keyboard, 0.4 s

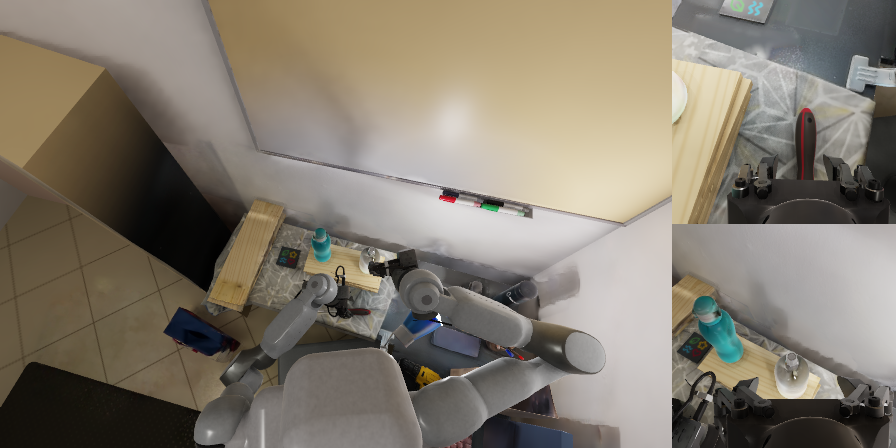R 135 984 353, -15 82 55, 96 0 26, 89. L 42 1291 265, 40 92 0, -2 0 -100, 53. Camera 1342, -1 90 43, 100 2 0

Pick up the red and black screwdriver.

L> d7 f17 s2 x8
